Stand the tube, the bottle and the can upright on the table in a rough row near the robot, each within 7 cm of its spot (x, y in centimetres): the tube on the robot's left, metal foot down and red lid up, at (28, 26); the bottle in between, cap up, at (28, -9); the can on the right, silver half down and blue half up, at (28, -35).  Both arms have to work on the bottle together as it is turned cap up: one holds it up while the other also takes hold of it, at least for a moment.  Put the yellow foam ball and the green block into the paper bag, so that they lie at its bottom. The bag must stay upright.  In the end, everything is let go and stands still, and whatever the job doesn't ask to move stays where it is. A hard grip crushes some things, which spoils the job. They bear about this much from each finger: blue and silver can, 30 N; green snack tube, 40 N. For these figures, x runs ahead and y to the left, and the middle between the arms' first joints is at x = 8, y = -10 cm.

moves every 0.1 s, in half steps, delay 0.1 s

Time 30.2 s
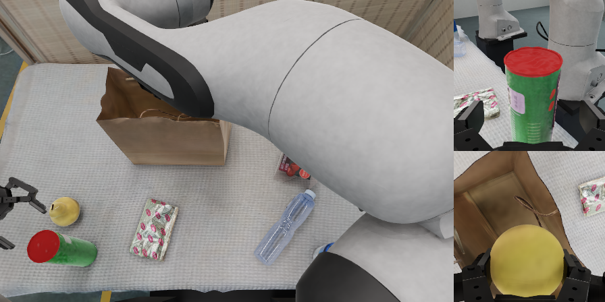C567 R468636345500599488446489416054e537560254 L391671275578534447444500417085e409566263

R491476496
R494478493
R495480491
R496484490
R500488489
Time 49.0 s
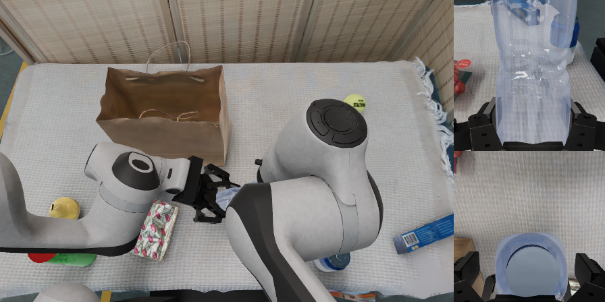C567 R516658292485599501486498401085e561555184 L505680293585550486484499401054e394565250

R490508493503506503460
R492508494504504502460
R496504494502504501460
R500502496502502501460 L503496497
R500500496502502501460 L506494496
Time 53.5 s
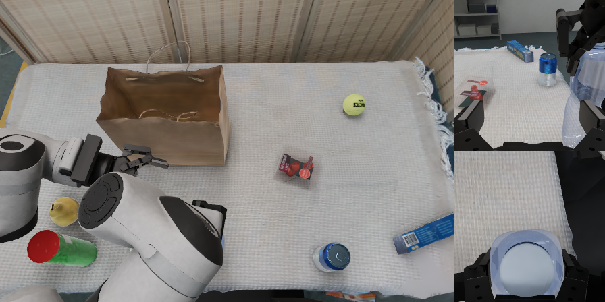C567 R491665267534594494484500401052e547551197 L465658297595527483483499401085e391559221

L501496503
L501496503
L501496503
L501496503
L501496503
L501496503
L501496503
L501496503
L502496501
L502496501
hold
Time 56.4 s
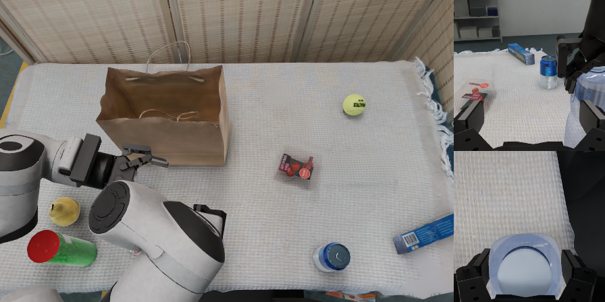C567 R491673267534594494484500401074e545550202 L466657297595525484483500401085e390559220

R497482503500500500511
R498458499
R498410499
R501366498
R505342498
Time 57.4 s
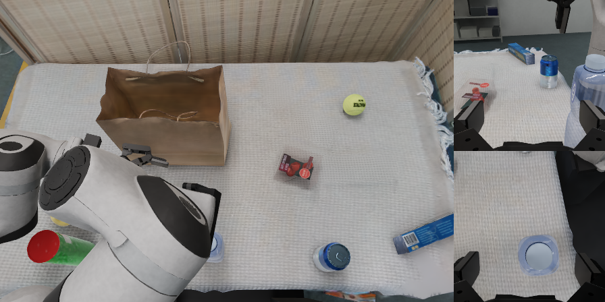C567 R490647271536593497483503402085e549552193 L466658297595526484483500401085e390559220

R505474474493498506500
R505480474491498505500
R505480474491498505500
R505480474493498506500
R502480479496498505500
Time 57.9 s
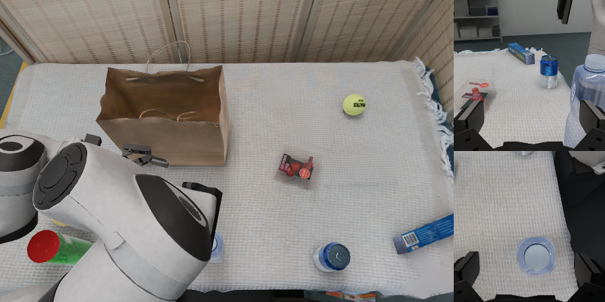C567 R490646269535593494483500401085e550553191 L466658297595526484483500401085e390559220

R502482486
R502488490
R502494496
hold
R503506503
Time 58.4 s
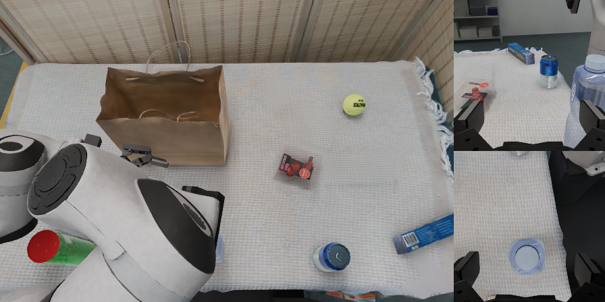C567 R490642267533594495484500401085e551553188 L466658297595526484483500401085e390559220

R503510503
R501510503
R501508503
R501506503
R498506504
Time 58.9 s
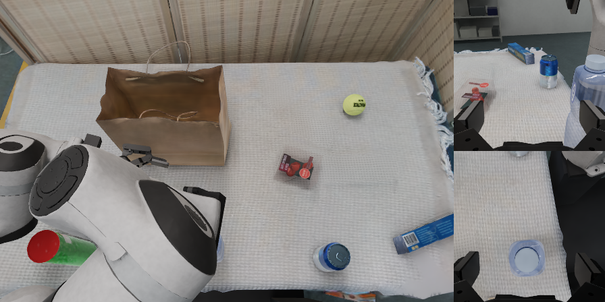C567 R491643267534594494484500401085e551554188 L466658297595526484483500401085e390559220

R496504505
R496504505
R496502505
R496502505
R496502505
R494502504
R495502502
R497502501
hold
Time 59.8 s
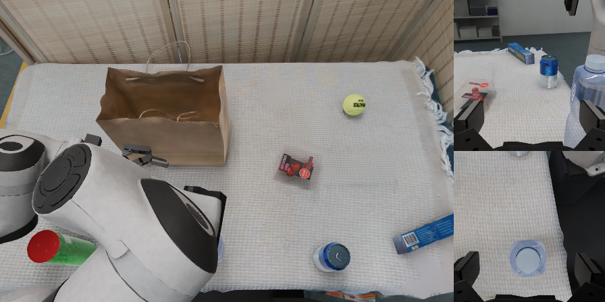C567 R491643267534594494484500401085e551553188 L466658297595526484483500401085e390559220

hold
hold
hold
hold
hold
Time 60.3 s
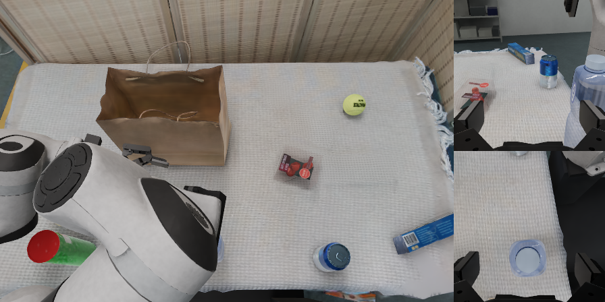C567 R491644267534594494484500401085e551553188 L466658297595526484483500401085e390559220

hold
hold
hold
hold
hold
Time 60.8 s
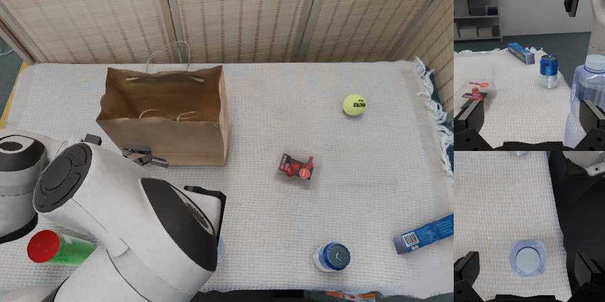C567 R491643267534594494484500401085e551553188 L466658297595526484483500401085e390559220

hold
hold
hold
hold
hold
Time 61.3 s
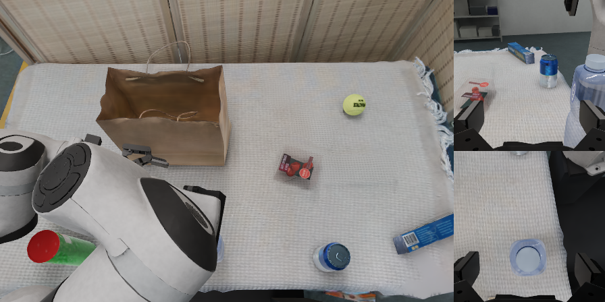C567 R491643268534594494484500401085e551553188 L466658297595526484483500401085e390559220

done
